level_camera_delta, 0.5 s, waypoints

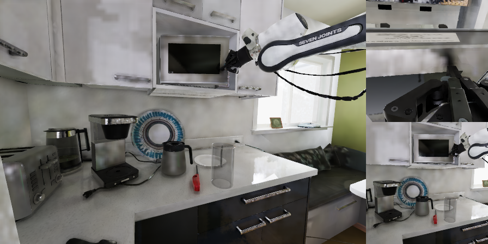R 221 -238 754, -53 21 82, 13 98 -17, 0. Camera 368, 0 9 100, 100 -1 0

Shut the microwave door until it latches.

R494493582506500505499
